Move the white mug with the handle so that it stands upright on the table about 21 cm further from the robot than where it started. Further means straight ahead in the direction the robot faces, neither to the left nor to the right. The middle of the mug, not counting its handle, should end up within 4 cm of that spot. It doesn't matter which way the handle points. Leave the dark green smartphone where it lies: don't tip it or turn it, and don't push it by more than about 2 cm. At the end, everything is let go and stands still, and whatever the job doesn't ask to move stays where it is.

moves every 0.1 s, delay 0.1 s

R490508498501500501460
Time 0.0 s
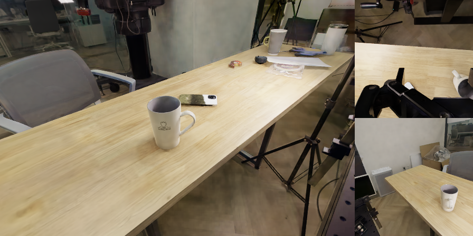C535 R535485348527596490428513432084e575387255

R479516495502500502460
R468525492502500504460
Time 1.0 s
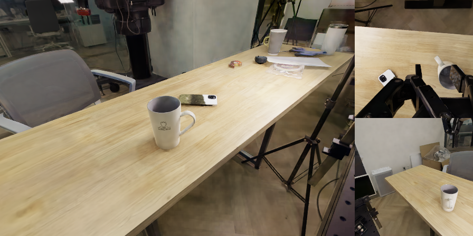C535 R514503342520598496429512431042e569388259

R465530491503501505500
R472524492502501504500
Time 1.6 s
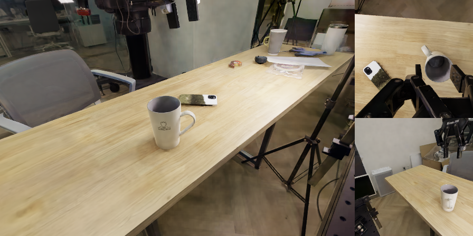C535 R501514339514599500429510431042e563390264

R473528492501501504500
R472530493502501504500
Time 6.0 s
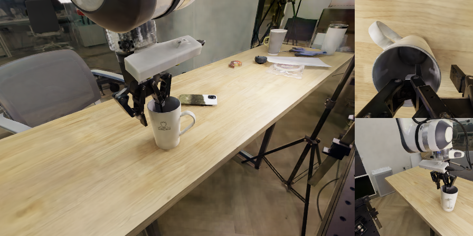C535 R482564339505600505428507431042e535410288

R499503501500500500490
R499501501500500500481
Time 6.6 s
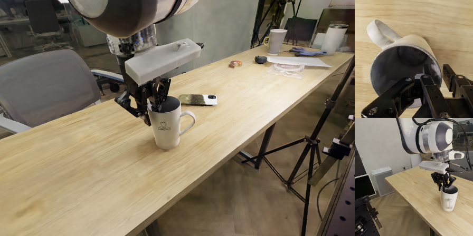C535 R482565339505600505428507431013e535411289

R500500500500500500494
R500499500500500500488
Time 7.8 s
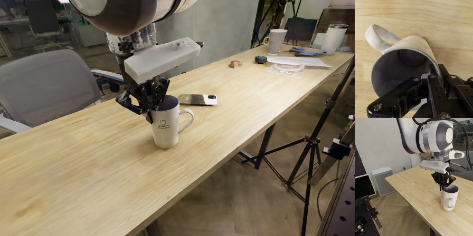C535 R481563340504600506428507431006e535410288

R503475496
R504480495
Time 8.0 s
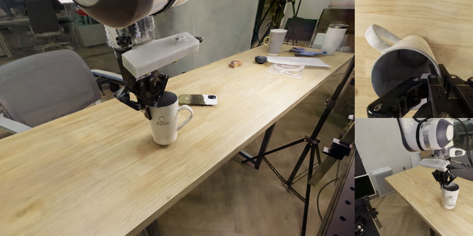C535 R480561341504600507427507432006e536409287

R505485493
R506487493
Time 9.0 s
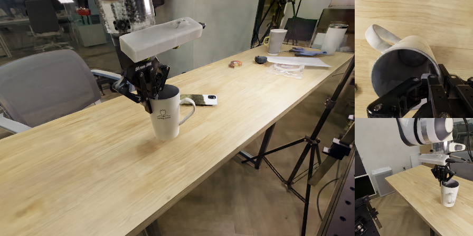C535 R482556339505600505428507431006e539406285

R498503501
R497503501
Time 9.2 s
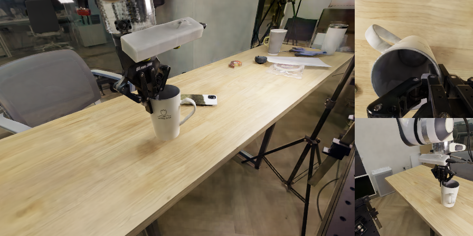C535 R482556339505600505428507431006e539406285

R497503501
R497503502
R498503502
R498503502
R498503502
R498502502
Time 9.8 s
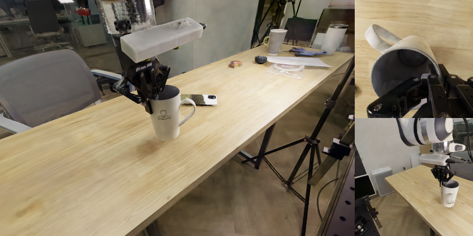C535 R482557338505600505428507431006e539406285

R497501503
R498501503
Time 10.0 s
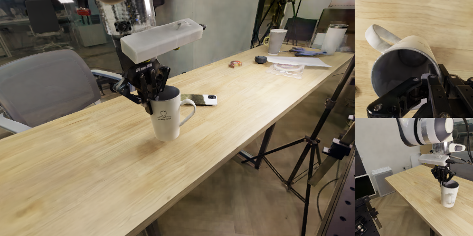C535 R482557338505600505428507431006e539406285

R498500502
hold
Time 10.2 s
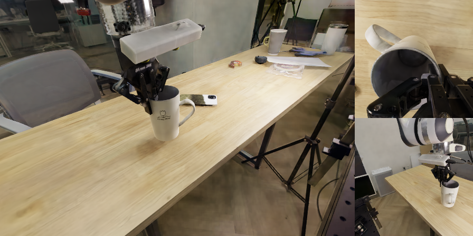C535 R482557339505600505428507431006e538406285

R493497507
R487494514
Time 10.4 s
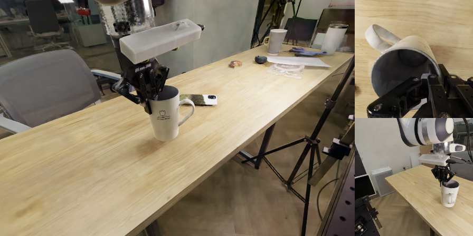C535 R481557339505600505428507431006e538406286

R478492524
R473492530
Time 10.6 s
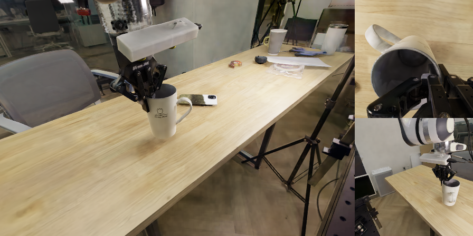C535 R478555342504600506427507432006e538407286

R475494527
R473497529
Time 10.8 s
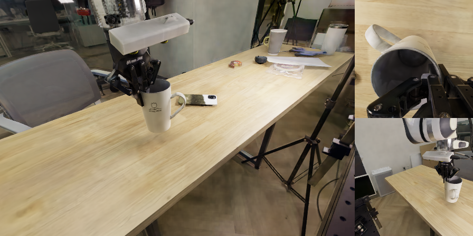C535 R474554347503600507427507432006e536409287

R472499530
R472500531
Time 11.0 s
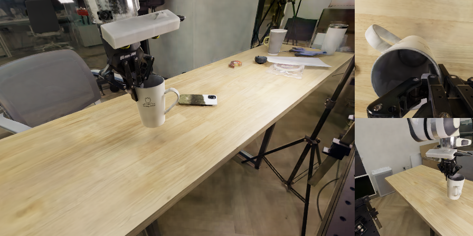C535 R470553351503600507427507432006e535411289

R469501534
R468502535
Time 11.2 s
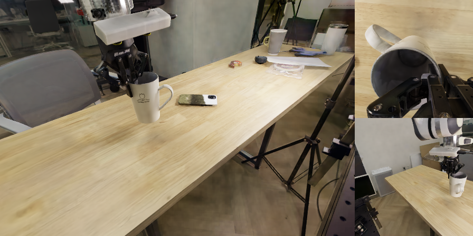C535 R466552355503600507427507432006e533414291

R468503534
R467506535
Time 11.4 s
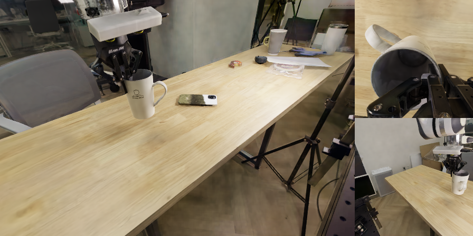C535 R461552360503600507427507432006e531417293

R467508536
R468509535
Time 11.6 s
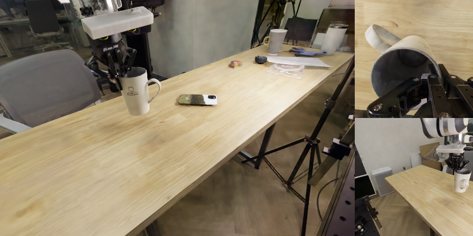C535 R456552365504600507427507432006e528422296

R471514532
R476518527
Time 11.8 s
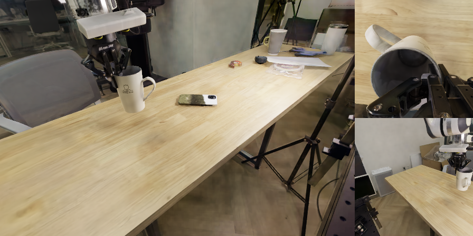C535 R452553370504600507427507432006e526427298

R480520521
R485518516
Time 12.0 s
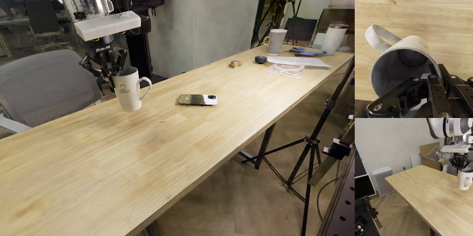C535 R449556373504600506427507432006e524432300

R490517510
R494514506
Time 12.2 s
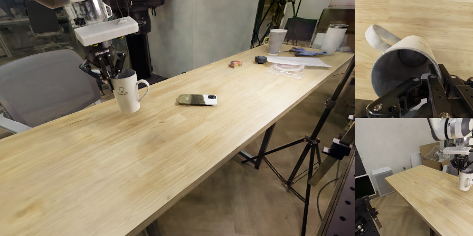C535 R447558375504600506427507432006e523435301

R497512503
R499511502
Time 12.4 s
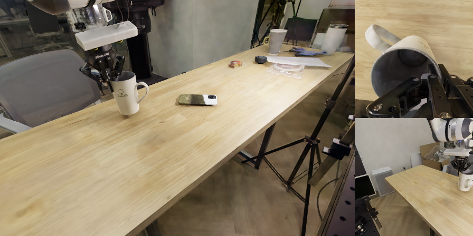C535 R446560376503600506427507432006e522438302

R499510501
R500510500
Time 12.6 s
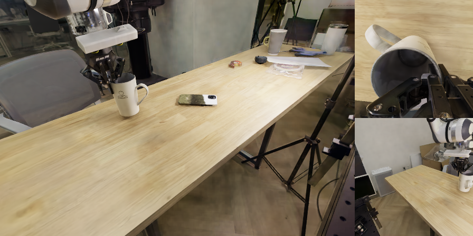C535 R446562376504600506427507432006e522439302

R500510500
R500508500
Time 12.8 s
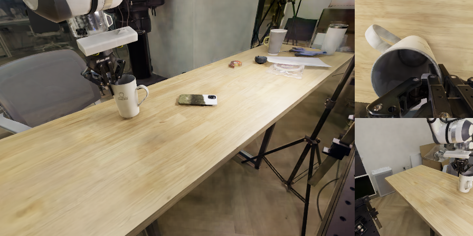C535 R446563376504600506427507432006e521440302

R500505500
R500503500
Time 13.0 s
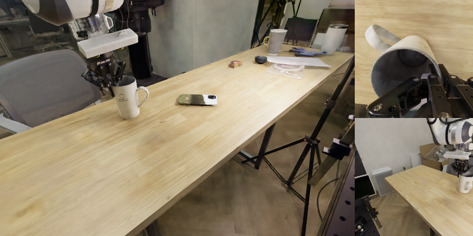C535 R446564376504600506427507432006e521441303

hold
hold
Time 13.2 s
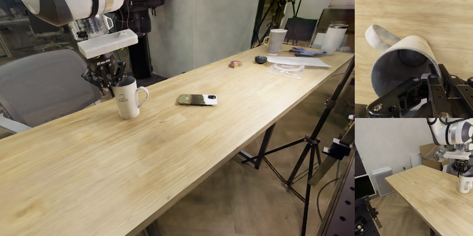C535 R446564376504600506427507432006e521441303

hold
R501502499
R501502499
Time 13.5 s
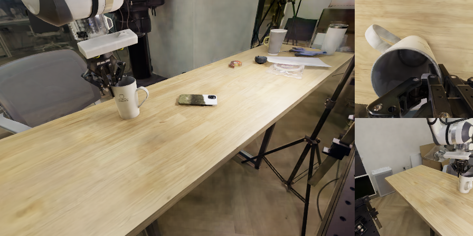C535 R446564376504600506427507431006e521441303

R501502499
R501502499
